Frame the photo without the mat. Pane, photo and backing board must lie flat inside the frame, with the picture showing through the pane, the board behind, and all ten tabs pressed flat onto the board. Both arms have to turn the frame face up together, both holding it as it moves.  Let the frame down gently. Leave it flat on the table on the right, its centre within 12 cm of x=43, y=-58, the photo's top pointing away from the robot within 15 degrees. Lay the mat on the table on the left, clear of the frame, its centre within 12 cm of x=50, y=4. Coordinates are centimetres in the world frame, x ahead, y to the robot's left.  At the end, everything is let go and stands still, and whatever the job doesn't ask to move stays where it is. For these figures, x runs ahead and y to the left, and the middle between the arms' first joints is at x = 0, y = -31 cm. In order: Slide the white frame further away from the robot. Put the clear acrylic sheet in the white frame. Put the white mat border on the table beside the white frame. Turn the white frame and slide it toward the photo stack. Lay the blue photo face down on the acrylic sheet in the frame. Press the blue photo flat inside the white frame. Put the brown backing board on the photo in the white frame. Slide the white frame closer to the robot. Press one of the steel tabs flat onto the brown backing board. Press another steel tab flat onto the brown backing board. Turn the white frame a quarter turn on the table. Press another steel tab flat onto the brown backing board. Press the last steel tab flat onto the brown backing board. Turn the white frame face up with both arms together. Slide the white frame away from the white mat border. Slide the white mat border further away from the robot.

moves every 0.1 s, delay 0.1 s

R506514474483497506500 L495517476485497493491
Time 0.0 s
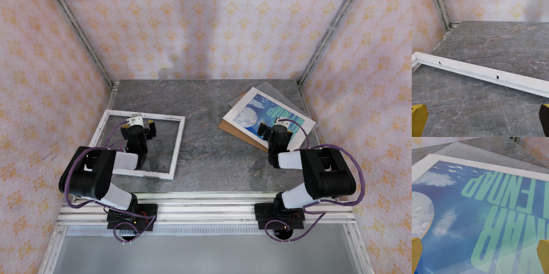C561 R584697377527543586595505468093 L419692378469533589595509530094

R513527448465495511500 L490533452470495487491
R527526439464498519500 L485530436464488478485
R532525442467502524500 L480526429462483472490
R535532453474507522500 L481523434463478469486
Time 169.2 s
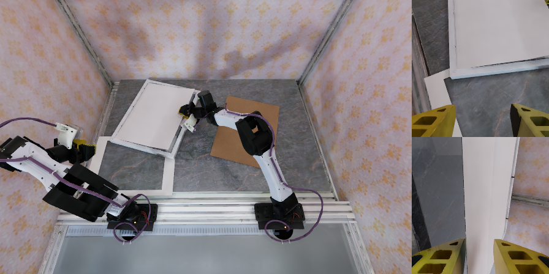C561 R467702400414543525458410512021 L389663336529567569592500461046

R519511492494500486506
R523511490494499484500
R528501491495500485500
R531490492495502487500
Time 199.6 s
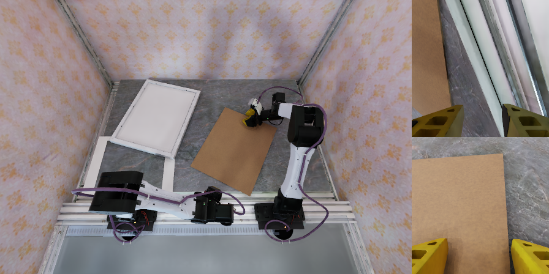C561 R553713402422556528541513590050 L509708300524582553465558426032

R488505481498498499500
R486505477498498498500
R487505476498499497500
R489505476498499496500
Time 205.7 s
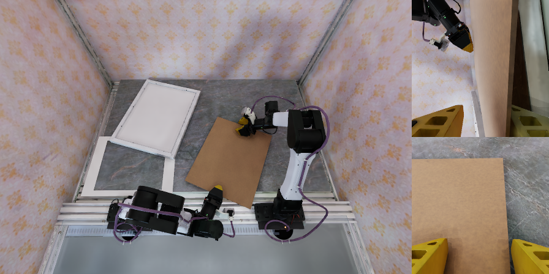C561 R543713388419554523535514593050 L515705306543517589490599486032

R504505496496501497500 L497488502503495494500
R504505496496501497500 L498490502502496495500
R504505496496501497500 L498493501501497497500
R504505496497501497500 L499496501
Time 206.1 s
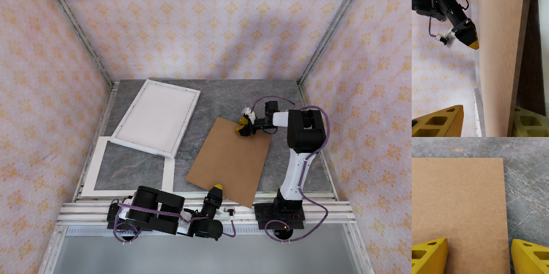C561 R543713388419554523535514593050 L514702307541513590494599488032

R504505496497501497500 L500497500
R504505496497501497500
R504505496497501496500
R504505496497501496500
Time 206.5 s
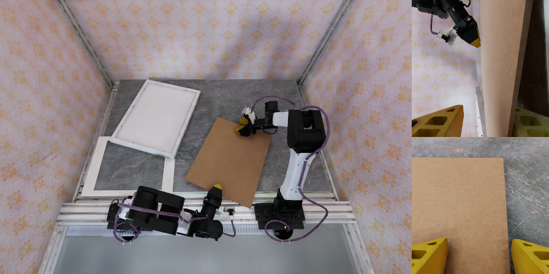C561 R543713387419554522535514593050 L514702307540512591495599489032

R504505496497501496500
R504505496497501496500
R504505496497501496500 L502499500
R504505496497501496500 L502499499
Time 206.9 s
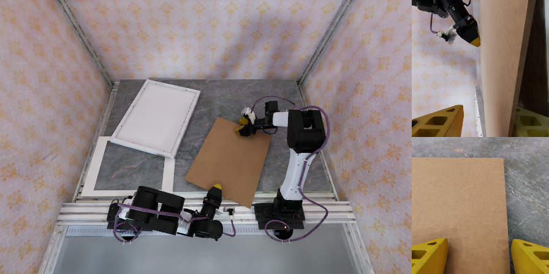C561 R543713387419554522535514593050 L513702307540512591495599489032

R504505496497501496500 L502498499
R504505496497501496500 L502498499
R504505496497501496500 L502501499500501499467
R504505496497501496500 L502505499500501498467
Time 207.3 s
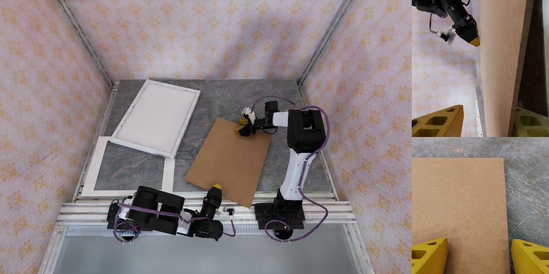C561 R543713387419554522535515592050 L513702307540513591494599489023

R504506496498501496500 L502504499500501498487
R504506497499500496500 L502506500
R504506497499500496500 L501507500
R505506497499500496500 L501507500
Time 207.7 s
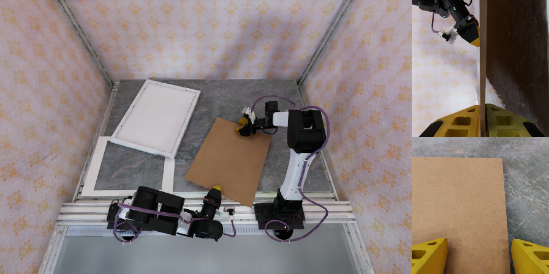C561 R543712387419554522536517592050 L513702307540512591496599489004

R505506497499500496500 L501507500
R504506497499500496500 L501507500
R504506497499500496500 L501506500
R504506497499500496500 L501505500
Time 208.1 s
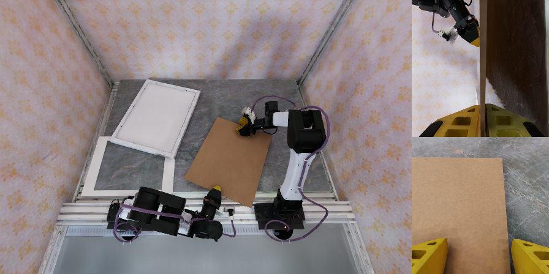C561 R543712387419554522536517592050 L513702307539511591496599490004

R505506497500500496500 L501504499
R504506497500500496500 L501503499
R504506497500500496500 L502503499
R504506497500500496500 L501503499
